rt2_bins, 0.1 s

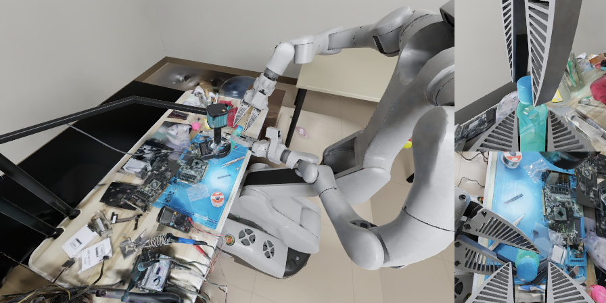R 463 -78 165, 35 31 -89, 93 2 37, 43. L 475 -61 113, 94 -31 -16, -35 -83 -43, 35. Camera 288 576 748, 23 -63 -74, -94 -34 0

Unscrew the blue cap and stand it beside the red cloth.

0 128 128 127 128 128 128 177 128 128 128 128 128 128 202
